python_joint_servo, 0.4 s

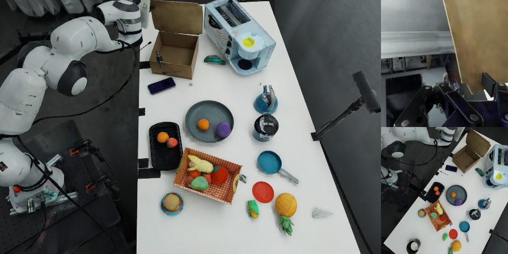R joints 18 54 14 -57 -110 172 12, 822 469 333, 87 36 -34, -32 -12 -94, 60. Camera 364 -575 1122, 26 39 -89, 84 -54 1
arm.servo_j([0.309, 0.948, 0.251, -1.003, -1.915, 3.006, 0.204])
arm.gripper.move(0.060)

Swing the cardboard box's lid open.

arm.servo_j([0.322, 1.048, 0.285, -0.847, -1.759, 2.979, -0.010])
